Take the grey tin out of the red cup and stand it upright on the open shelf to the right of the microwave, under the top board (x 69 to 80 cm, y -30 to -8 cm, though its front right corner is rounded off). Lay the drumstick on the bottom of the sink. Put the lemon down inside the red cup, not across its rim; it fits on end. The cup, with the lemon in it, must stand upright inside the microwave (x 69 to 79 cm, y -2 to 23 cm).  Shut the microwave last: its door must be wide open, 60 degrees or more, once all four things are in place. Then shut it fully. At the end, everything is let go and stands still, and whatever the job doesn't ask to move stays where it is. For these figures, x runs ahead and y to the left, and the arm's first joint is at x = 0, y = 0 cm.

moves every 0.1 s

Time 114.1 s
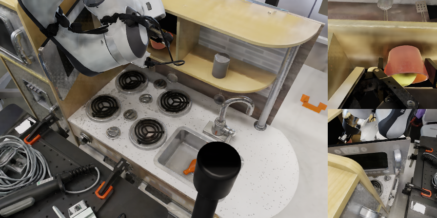C550 R497638435535576554416501554068e428521338

R499499499500500500519
R492488489501500500510
R485478479
R484478479
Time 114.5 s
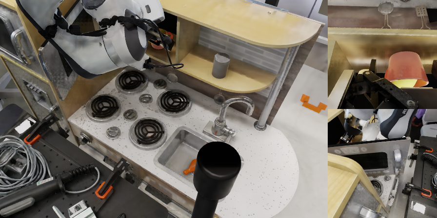C550 R496639433535577553416501554083e427520338

R475468468500499500495
R468460459499499500495
R461450454497500501481
R456443451495501502484
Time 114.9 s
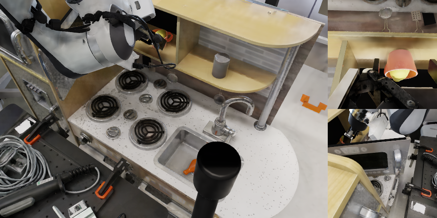C550 R490631424535578552417501555070e421511331

R453438453491503504463
R463451463492502503473
R463449465490502503476
R461450464489502504463
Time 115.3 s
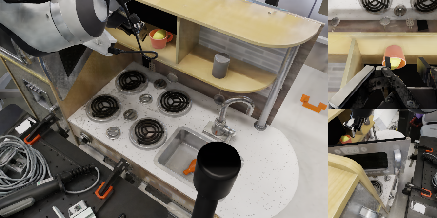C550 R481618415535583543419503559040e413498315

R456447462488503505472
R450446459489503506470
R447447455490504507480
R449457455492504507485
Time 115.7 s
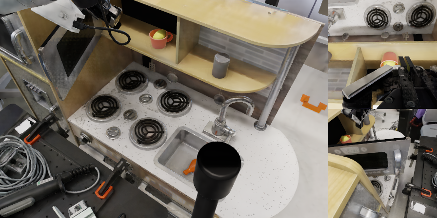C550 R468605406531590530423506563004e406491297

R451466458494503507494
R455474463496503506495
R456479465497503506500
R457482467498504507500
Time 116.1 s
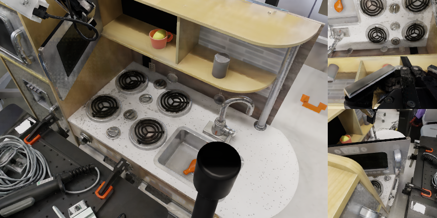C550 R456599396527594523425505566000e401489281

R458483469498504507500e490503449
R456483473499504506500
R453483476500504506500
R454484479501505505500
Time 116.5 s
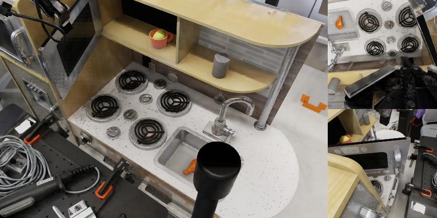C550 R443596388521596519427503568000e399490271

R453487487501504504500
R451489494501503502500
R452491500
R457501504
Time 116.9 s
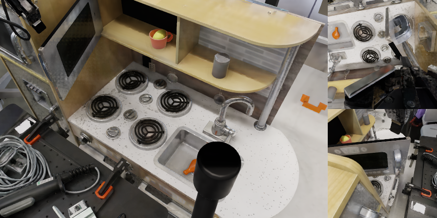C550 R429594387520596518428502570000e397491265

R465508505
R472513504
R479512505
R488513507
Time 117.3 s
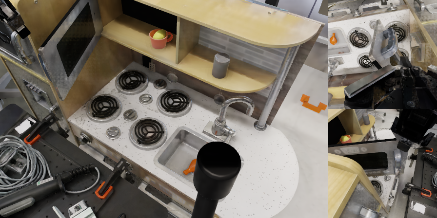C550 R420598386520597516429503570000e396490266

R495513507503501501500
R500512507503501501500
R501511506503500501500
R503509506503500500500
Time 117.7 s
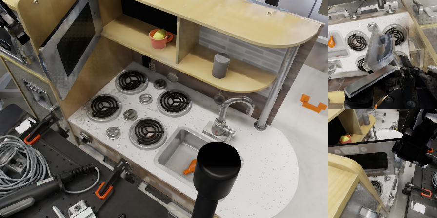C550 R419602386519597516429502570000e396490268

R504508505503500500500
R505507505503501500500
R506507505503501499500
R507504505504501499500
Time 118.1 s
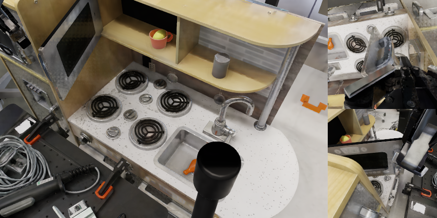C550 R418605386518597516429502570000e396490270

R507501505504501499500
R507499505503500499500
R507497505503500499500
R507497505503500499500
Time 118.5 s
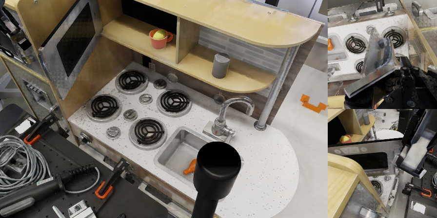C550 R418606386518597516429501571000e396490271

R507497505503500499500
R507497504503500498500
R506498502
R503499501
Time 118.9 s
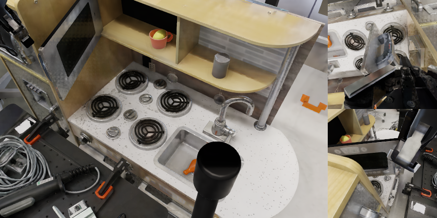C550 R420605388519596519429500571000e397490271

hold
hold
hold
hold
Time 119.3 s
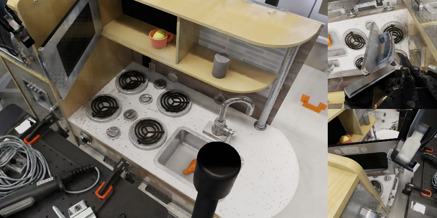C550 R420605388519596519429500571000e397490271

R506500497
R513500495
R528500491502500499500
R539500488502500498500
R542499486503499497500
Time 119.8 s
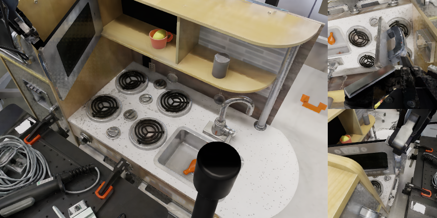C550 R428606386521596520431500572000e397490270

R544498487503499497500
R545498489503498497500
R544498490503498497500
R546498493502498496500
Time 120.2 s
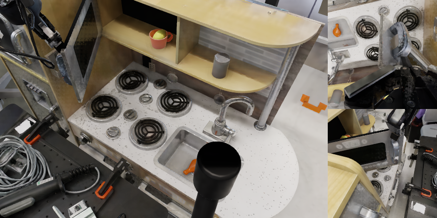C550 R441605384524594524431499573000e397490270

R547499497502499496500
R546500500502499496500
R549501505502498496500
R552500509502498496500
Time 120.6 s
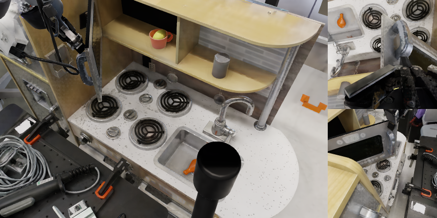C550 R454605383527592527431498573000e399489272

R552500511501499496500
R553500515501499496500
R554501519501499495500
R553501521501499495500
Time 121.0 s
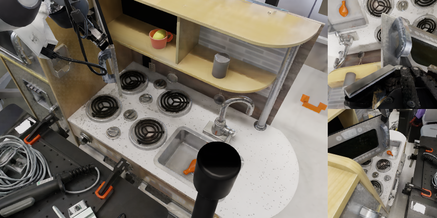C550 R467605386530590530432498573000e402489279

R553501524501499495500
R553501526501499495500
R551501527501499496500
R551502531501499496500
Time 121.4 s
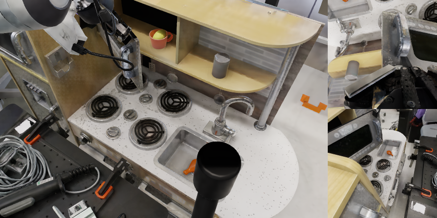C550 R480605391534588533432499573000e406490288

R550502534501499496500
R547502535501499496500
R543502536501499496500
R538502534501499496500
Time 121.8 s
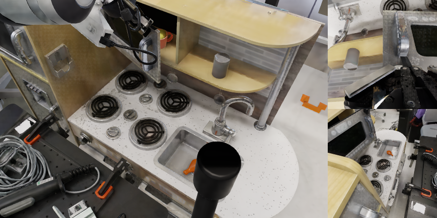C550 R491604399537586535432499574000e410492298

R533502531501499497500
R524502523
R520501520
R517501519500499498500
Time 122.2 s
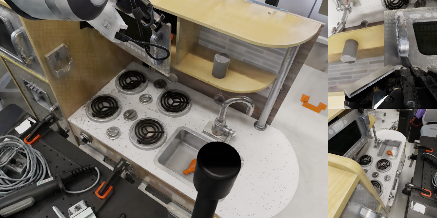C550 R497605404538585536432500574000e413494305

R515500519
R514500518
R513501517
R512501517501500499500
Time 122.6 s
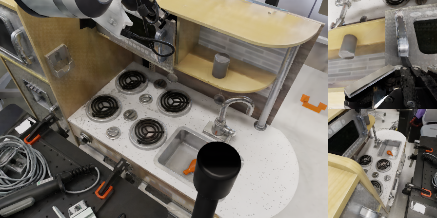C550 R499605407540584536432500574000e414495307

R512501516
R511501516
R509501513
R507500511
